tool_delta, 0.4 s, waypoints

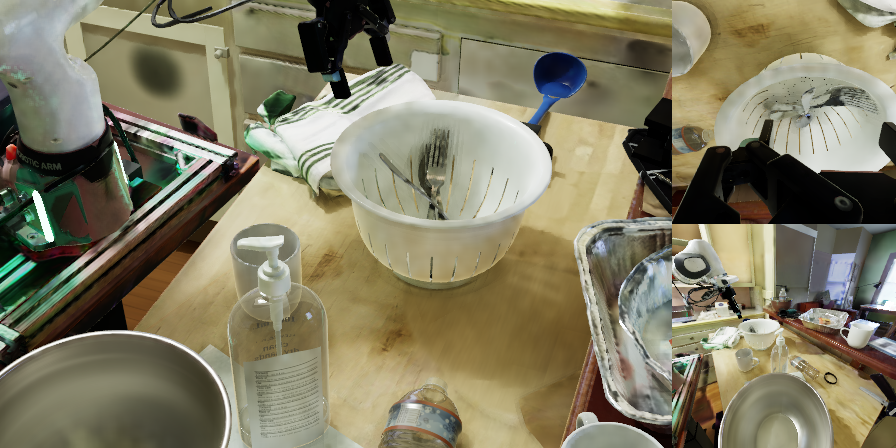R 24 647 1087, 28 94 -19, 57 0 82, 88. Camera 873, -1 62 78, 100 2 0

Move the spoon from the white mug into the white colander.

done
